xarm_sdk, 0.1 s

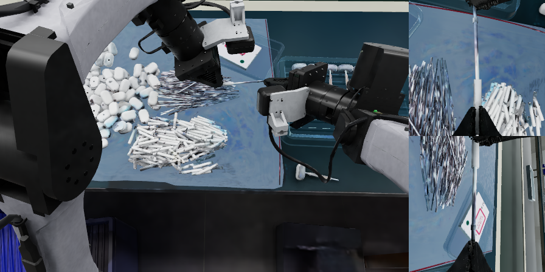R 380 -120 112, 64 63 -43, 53 4 85, 1. L 373 -18 120, -11 -48 -87, -98 -11 19, 5. Camera 60 -10 557, 42 2 -91, 2 -100 -1
right.set_servo_cartesian([379.6, -120.1, 111.6, 117.1, -17.8, 125.7])
right.set_gripper_position(11)
left.set_servo_cartesian([373.4, -17.8, 120.2, 167.9, -27.1, -78.0])
left.set_gripper_position(48)

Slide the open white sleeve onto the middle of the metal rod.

right.set_servo_cartesian([380.5, -119.4, 114.4, 116.2, -17.2, 126.2])
right.set_gripper_position(0)
left.set_servo_cartesian([372.3, -18.0, 117.6, 168.4, -25.0, -77.0])
left.set_gripper_position(0)
